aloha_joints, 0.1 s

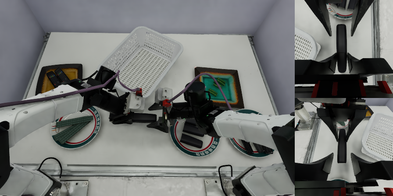R joints 31 91 33 29 -50 -24, 245 -15 100, 8 95 -32, 100 -8 1, 61. L joints -29 94 56 -28 41 57, 253 56 86, -7 -72 -69, -100 10 0, 35. Camera 1 5 707, 47 -1 -88, -2 -100 1
[-0.515, 1.646, 0.984, -0.496, 0.714, 0.993, 0.41, 0.542, 1.592, 0.577, 0.509, -0.872, -0.420, 0.71]

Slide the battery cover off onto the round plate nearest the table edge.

[-0.515, 1.646, 0.984, -0.496, 0.714, 0.993, 0.00, 0.546, 1.596, 0.564, 0.533, -0.867, -0.404, 0.72]
